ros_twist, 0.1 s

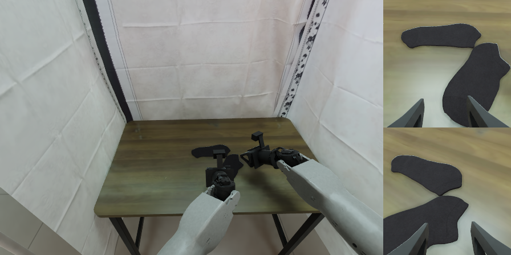R 733 -177 86, 66 50 -56, 56 -83 -8, 45. L 643 -39 85, 82 -1 -57, 2 -100 5, 45. Base. Camera 155 58 720, 77 1 -64, 1 -100 -1

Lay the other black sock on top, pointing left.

right_twist: {linear: {x: 0.005, y: -0.023, z: -0.023}, angular: {x: -0.04, y: -0.01, z: 0.02}}
right_gripper: {position: 0.046}
left_twist: {linear: {x: -0.084, y: -0.140, z: -0.042}, angular: {x: -0.16, y: 0.12, z: -0.13}}
left_gripper: {position: 0.046}
cmd_vel: {linear: {x: 0.000, y: 0.000}, angular: {z: 0.00}}
